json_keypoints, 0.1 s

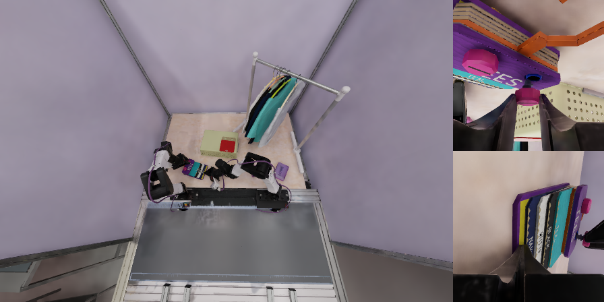R 153 170 17, -19 88 -44, 9 47 88, 0. L 224 303 72, 12 -22 -97, 90 44 1, 23. Camera -164 -15 962, 47 3 -88, 1 -100 -3
{"right": {"points": [175.7, 64.4, 70.1, 152.1, 164.9, 8.1, 154.0, 174.2, 25.7]}, "left": {"points": [209.8, 328.5, 188.5, 243.8, 312.1, 72.6, 204.7, 293.0, 72.0]}}

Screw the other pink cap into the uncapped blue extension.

{"right": {"points": [174.6, 63.9, 70.1, 151.3, 162.8, 5.5, 153.5, 172.6, 22.8]}, "left": {"points": [210.8, 332.2, 180.6, 239.4, 313.2, 64.8, 214.9, 301.4, 63.8]}}
